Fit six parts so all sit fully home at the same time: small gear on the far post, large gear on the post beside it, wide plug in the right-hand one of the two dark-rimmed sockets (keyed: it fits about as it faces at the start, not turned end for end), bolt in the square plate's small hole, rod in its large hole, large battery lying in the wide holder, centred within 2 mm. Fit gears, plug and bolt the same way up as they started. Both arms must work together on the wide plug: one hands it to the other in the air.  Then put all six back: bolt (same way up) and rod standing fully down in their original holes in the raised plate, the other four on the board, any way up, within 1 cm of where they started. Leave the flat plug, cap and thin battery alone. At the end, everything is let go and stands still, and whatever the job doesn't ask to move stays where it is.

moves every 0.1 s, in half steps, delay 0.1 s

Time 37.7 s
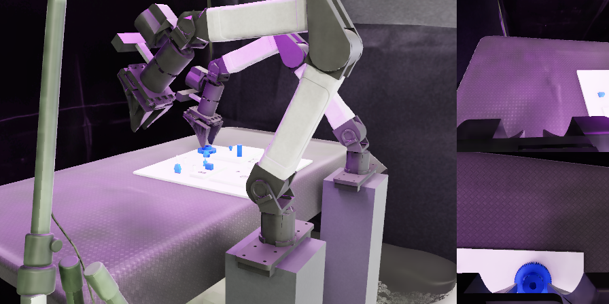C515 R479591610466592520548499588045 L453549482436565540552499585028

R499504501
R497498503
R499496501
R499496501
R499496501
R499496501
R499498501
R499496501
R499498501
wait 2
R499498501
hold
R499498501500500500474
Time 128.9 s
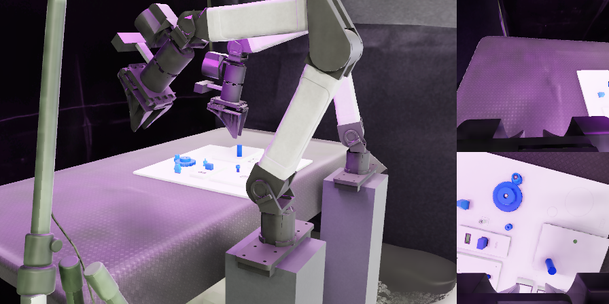C515 R504575573480598506527500596038 L453548482436565540552499585028

R510496435500478500500
R509492428499476501500
R504492415500472503500
R504492435500478503500
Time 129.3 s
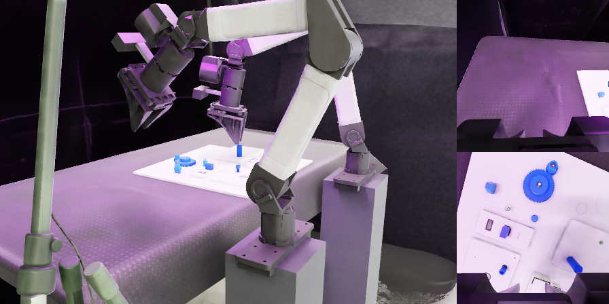C515 R505577559482598503512499599038 L453548482436565540552499585028

R505508443499480499500
R505522446499482496500
R506528450498484493500
R511544460498488487500
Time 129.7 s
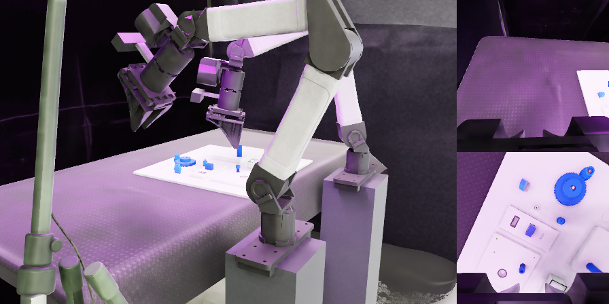C515 R504577552481598501502499600038 L453548482436565540552499585028

R511554477498494484500
R513548490498498484500
R513542493500498486500
R510536493500498489500
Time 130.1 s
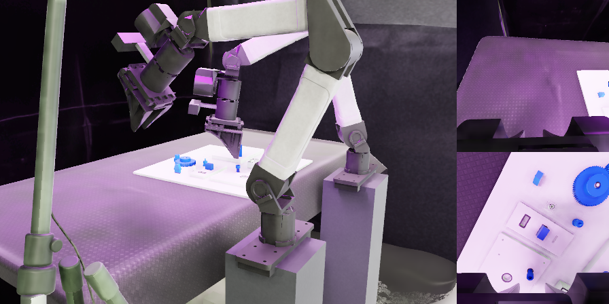C515 R504583548486599500499499600038 L453548482436565540552499585028

R510532493498498490500
R511532494498498490500
R511530494498498490500
R513530496500498489500
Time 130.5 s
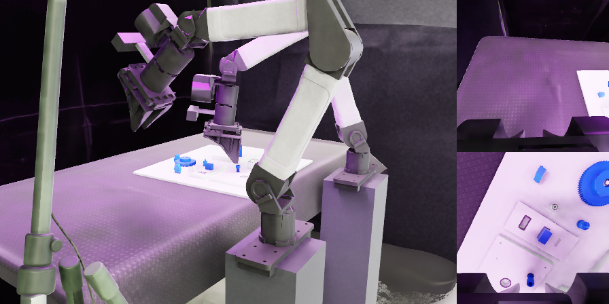C515 R503587548488599500498499600038 L453548482436565540552499585028

R514532494500498489500
R511528494498498490500
R511522494498498493500
R511516494498498493500
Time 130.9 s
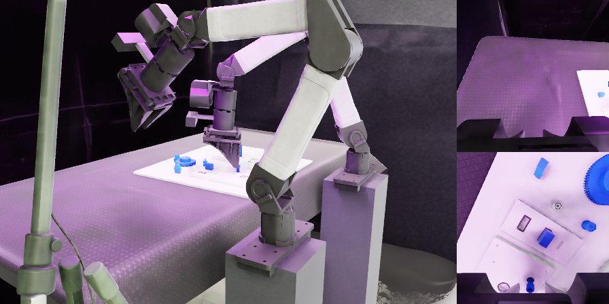C515 R504590548491600501498499600038 L453548482436565540552499585028

R511514494498498493500
R511512494498498493500
R511512494
R510510496
